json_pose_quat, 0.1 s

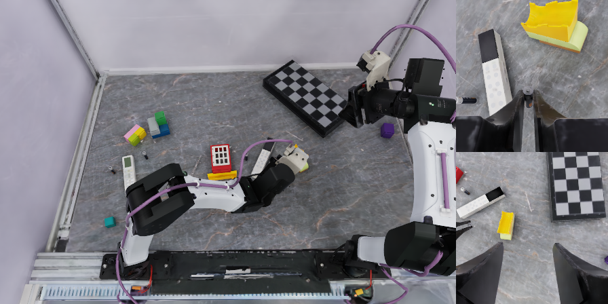R 336 -277 297, 66 49 -57, 58 -81 -1, 55. L 276 -110 72, 77 -42 -47, -58 -76 -28, 9. Camera -164 13 955, 49 3 -87, 0 -100 -3
{"right": {"position": [0.336, -0.277, 0.297], "rotation": [0.148, -0.844, -0.268, -0.441], "gripper": 0.055}, "left": {"position": [0.276, -0.110, 0.072], "rotation": [0.045, 0.787, -0.342, 0.512], "gripper": 0.009}}

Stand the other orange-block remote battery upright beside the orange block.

{"right": {"rotation": [0.148, -0.844, -0.268, -0.440]}, "left": {"position": [0.294, -0.113, 0.088], "rotation": [0.063, 0.773, -0.198, 0.599], "gripper": 0.000}}
